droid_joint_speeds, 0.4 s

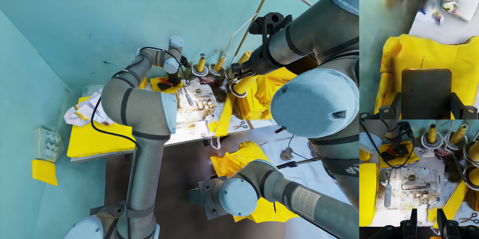R joints -73 -55 -111 -78 83 16, 378 -308 429, 47 0 -89, -1 -100 0, 32. L joints -110 -147 -48 -71 91 45, 756 -173 50, 7 -4 -100, -91 -41 -5, 69. Camera 69 4 740, 46 -19 -86, -22 -97 10

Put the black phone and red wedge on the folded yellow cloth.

[0.00, 0.00, 0.00, 0.00, 0.00, 0.00, 0.64, 0.02, 0.03, -0.12, 0.14, -0.05, 0.01, 0.42]
